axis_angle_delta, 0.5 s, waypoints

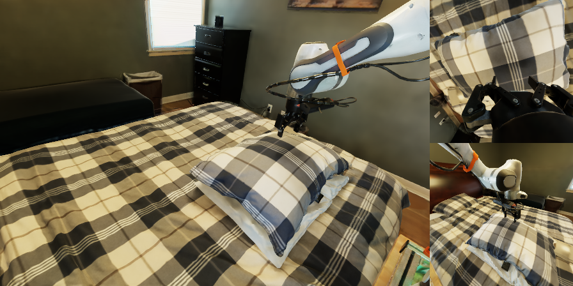R 569 -173 358, 0 -4 -100, 18 98 -4, 88. Camera 192 553 758, 64 -56 -53, -63 -78 7

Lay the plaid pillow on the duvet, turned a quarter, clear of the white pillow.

position: 4.5 -3.3 -1.8; rotation: 0.97 0.13 0.19 2.4
